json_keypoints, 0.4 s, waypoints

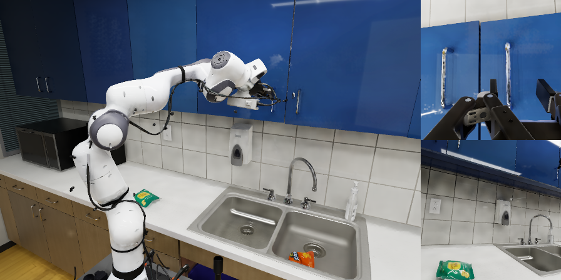R 526 -345 689, 87 -24 -44, 27 96 1, 50. Camera -575 -641 837, 85 44 -29, 46 -89 0
{"arm": {"points": [422.6, -315.8, 742.1, 517.0, -378.2, 689.0, 535.9, -310.8, 689.5]}}

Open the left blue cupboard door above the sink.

{"arm": {"points": [454.9, -327.8, 734.2, 550.3, -390.5, 683.1, 569.0, -322.9, 683.4]}}
